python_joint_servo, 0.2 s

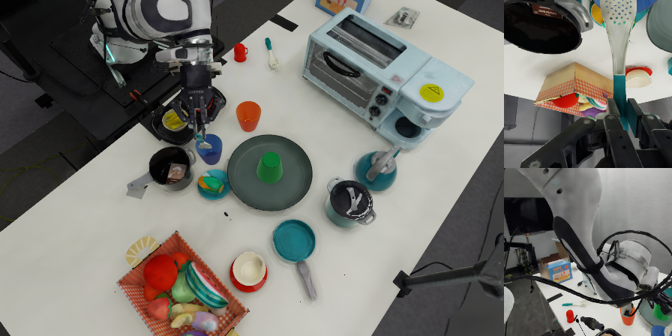R joints -31 1 20 -142 -104 153 130, 540 -149 197, 52 -55 -66, 73 68 0, 16. Camera 926 -401 880, -29 35 -89, 76 66 1
arm.servo_j([-0.542, 0.013, 0.346, -2.478, -1.807, 2.672, 2.277])
arm.gripper.move(0.016)

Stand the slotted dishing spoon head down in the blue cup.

arm.servo_j([-0.527, 0.084, 0.356, -2.465, -1.888, 2.647, 2.353])
arm.gripper.move(0.000)
